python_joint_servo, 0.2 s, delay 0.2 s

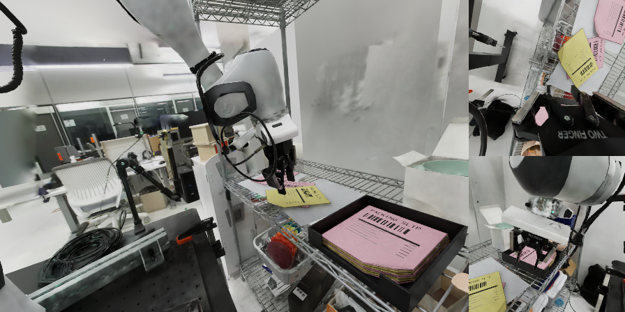R joints 27 24 -14 -130 38 166 44, 580 100 128, 24 12 -96, 88 40 27, 56. Camera 308 -266 342, 32 92 -23, 92 -36 -16
arm.servo_j([0.464, 0.422, -0.244, -2.272, 0.665, 2.890, 0.765])
arm.gripper.move(0.056)

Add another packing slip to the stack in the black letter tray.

arm.servo_j([0.651, 0.477, -0.311, -2.249, 0.619, 2.926, 1.036])
